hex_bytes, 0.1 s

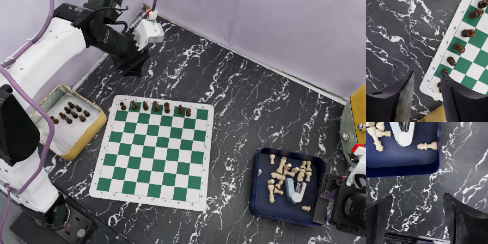R 321 611 45, 8 95 31, 97 0 -26, 69. L -131 618 441, 56 81 19, 31 0 -95, 36. Camera 768, -1 92 40, 100 1 0

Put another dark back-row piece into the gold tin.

8008008008008008003F28DD8D090579781E8C29C1
